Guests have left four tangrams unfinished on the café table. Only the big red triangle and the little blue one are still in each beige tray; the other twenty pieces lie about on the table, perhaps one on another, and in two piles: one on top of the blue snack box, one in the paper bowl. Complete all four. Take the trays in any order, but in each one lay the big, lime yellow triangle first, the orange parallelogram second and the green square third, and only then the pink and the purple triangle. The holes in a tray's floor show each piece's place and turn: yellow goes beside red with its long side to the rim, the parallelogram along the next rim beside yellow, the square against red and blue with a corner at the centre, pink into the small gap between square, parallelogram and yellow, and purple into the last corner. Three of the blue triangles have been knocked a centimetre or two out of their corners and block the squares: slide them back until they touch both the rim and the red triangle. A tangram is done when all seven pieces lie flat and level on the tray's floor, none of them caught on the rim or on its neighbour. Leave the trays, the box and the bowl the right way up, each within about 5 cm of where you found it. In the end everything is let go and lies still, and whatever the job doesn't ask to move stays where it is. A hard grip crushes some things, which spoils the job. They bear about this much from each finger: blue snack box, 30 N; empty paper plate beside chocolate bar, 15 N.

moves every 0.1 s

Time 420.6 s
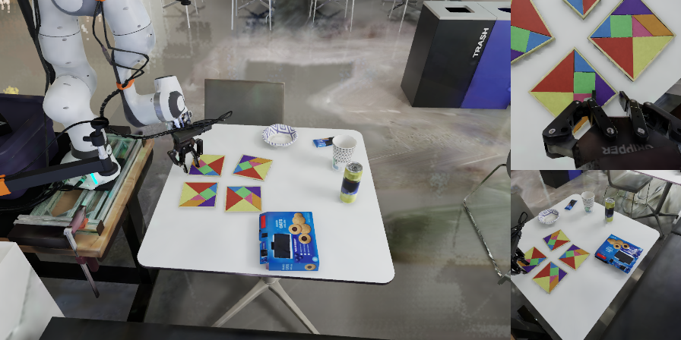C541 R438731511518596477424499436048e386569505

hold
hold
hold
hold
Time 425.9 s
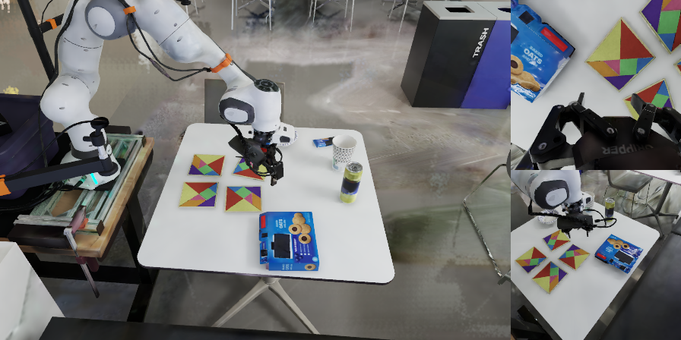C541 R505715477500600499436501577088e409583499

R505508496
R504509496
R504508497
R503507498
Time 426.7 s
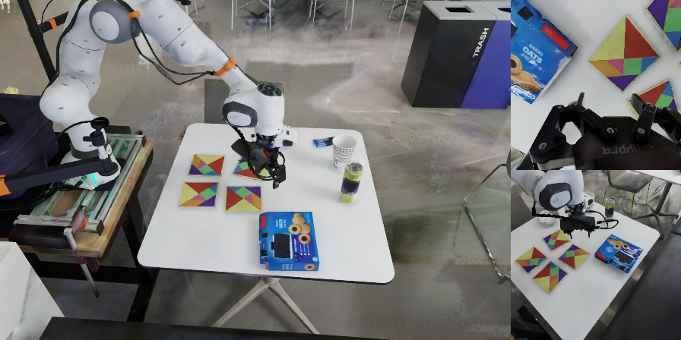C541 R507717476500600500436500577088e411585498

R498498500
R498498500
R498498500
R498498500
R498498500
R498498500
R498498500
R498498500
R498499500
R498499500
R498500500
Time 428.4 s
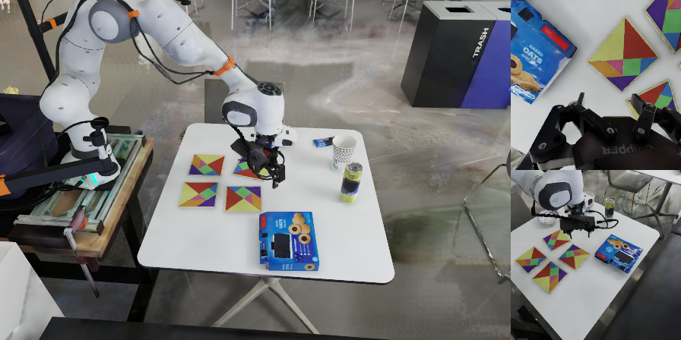C541 R506717476499600499436500577088e411585498

done
